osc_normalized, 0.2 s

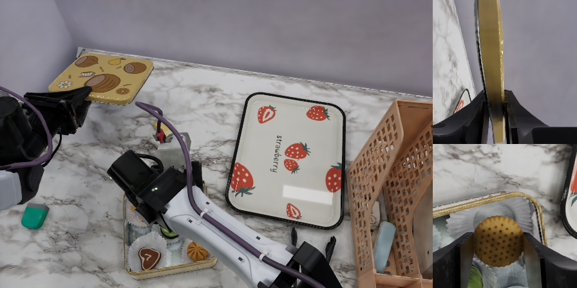R 344 111 49, 65 -7 -76, 15 -96 22, 49. L 471 358 190, 98 1 -20, 20 1 98, 12. Camera 49 -7 752, 53 10 -84, 19 -98 0

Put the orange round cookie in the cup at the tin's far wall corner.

[0.003, 0.003, 0.002, 0.000, -0.004, 0.000, -0.48, 0.000, 0.000, 0.000, 0.000, 0.000, 0.000, 1.00]
